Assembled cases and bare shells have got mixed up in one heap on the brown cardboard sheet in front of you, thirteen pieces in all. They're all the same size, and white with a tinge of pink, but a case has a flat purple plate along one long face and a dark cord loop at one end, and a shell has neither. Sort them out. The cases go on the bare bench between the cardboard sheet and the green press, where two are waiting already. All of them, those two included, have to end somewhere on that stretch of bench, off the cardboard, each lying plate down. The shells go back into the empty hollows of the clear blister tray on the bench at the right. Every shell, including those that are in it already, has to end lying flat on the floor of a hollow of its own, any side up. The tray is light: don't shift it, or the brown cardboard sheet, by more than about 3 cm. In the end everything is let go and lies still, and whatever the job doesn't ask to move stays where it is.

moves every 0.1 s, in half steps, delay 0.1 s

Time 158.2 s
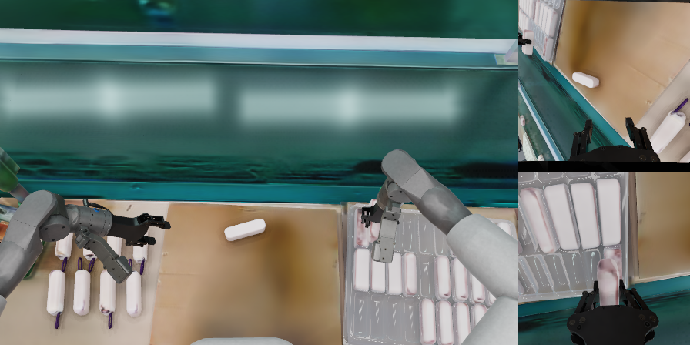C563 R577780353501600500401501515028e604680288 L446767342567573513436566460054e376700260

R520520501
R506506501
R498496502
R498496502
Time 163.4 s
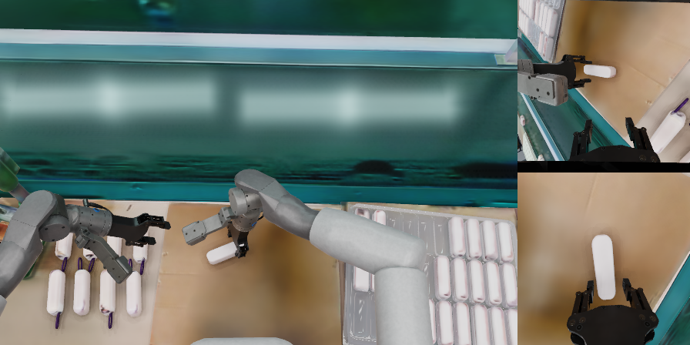C563 R487793345484599493464500593047e560697307 L446767342567573513436566460054e376700260

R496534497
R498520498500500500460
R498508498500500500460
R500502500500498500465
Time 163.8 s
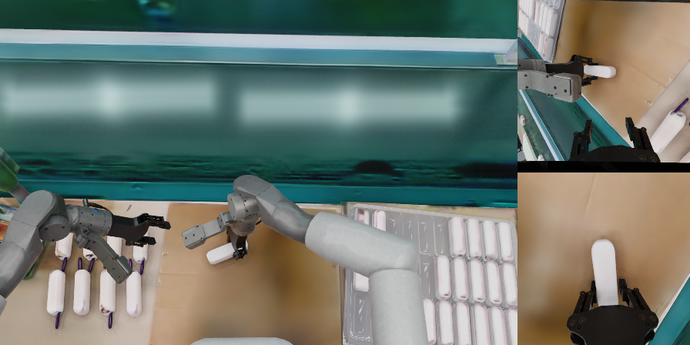C563 R487798344484598493464500593032e558700307 L446767342567573513436566460054e376700260

R500502500500498500472
R502478500500498500472
R502452498500498500472
R539442486502488500490
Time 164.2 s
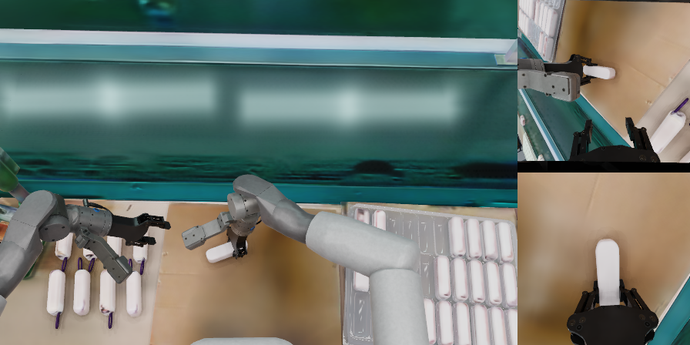C563 R487796344484598493463501593028e560698307 L446767342567573513436566460054e376700260

R572448469502478500490e586460492
R609458453500464498490e610458481
R619460440500454500490
R629466440500450500490
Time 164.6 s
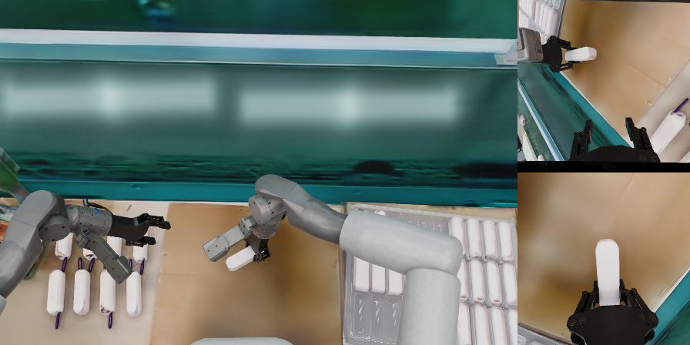C563 R502786336486599490445500584028e576690304 L446767342567573513436566460054e376700260

R631470440500448500490
R633474438500446500490
R631478438500444500490
R631482438498446500490
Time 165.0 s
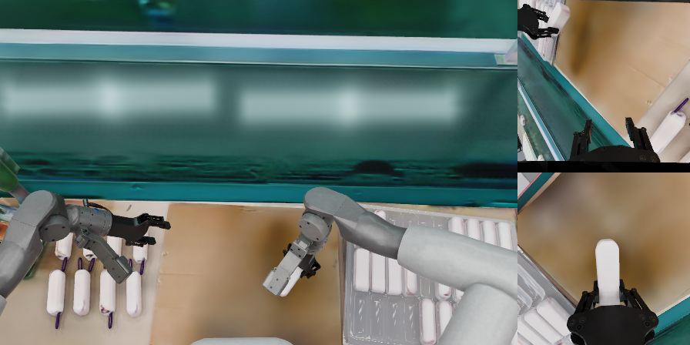C563 R529781323490598486417500556028e597682294 L446767342567573513436566460054e376700260

R632486436498448500490e579470422
R629496440500456500490e574478415
R625502441500462500490
R588516455498476500490
